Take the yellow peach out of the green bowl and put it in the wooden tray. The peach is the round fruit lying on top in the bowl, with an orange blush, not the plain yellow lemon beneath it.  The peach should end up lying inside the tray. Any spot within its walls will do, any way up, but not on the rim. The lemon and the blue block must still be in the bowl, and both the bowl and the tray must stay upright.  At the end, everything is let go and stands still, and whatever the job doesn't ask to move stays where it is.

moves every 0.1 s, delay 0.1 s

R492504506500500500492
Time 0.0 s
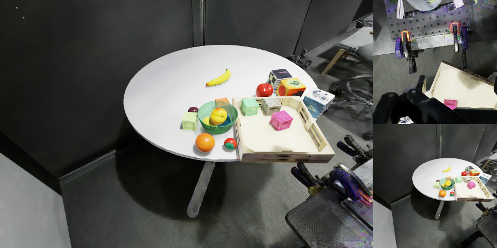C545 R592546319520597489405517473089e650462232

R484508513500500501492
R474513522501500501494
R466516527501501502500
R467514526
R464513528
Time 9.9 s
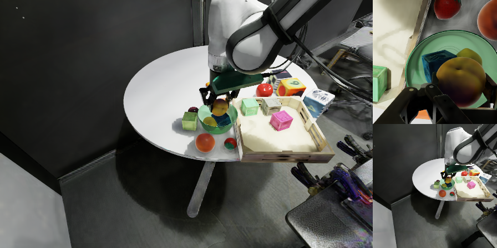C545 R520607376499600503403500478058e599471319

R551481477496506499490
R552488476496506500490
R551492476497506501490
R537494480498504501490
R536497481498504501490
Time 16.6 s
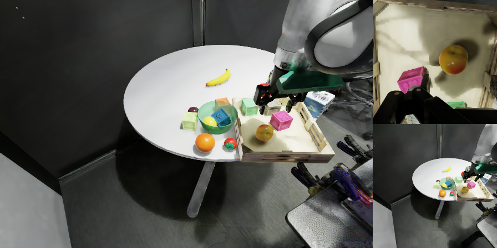C545 R561603360501600500400501501081e616454300

R498501501
R498501501
R499501501
R499501501
R499501501
R499501501
R499501501
R499501501
hold
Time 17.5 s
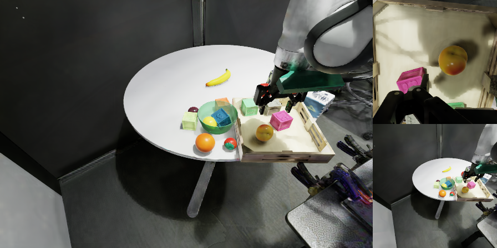C545 R561603360501600499400501501081e616454300

hold
hold
hold
hold
hold
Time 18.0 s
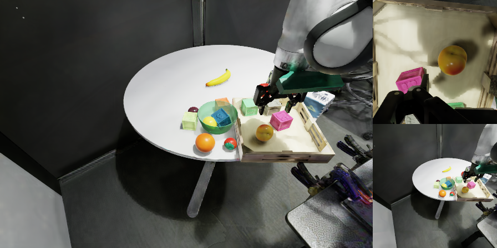C545 R561604360500600500400500501081e616455300

hold
hold
hold
hold
hold
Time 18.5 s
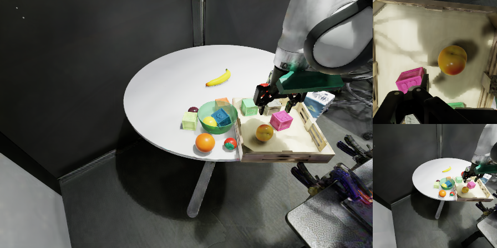C545 R561604360500600500400500501081e616455300

done
